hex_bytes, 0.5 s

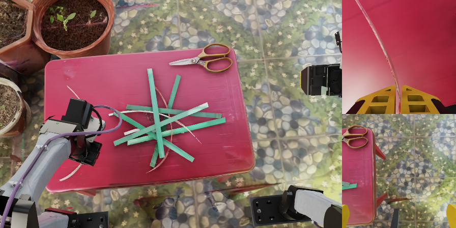R 354 695 305, -5 86 50, 100 1 8, 93. L -243 975 180, 0 100 -1, 94 0 -33, 1. Camera 1013, 0 95 30, 100 0 0

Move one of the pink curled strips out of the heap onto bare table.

8008008008008008000008027FF7FE8007FF7FEFFF
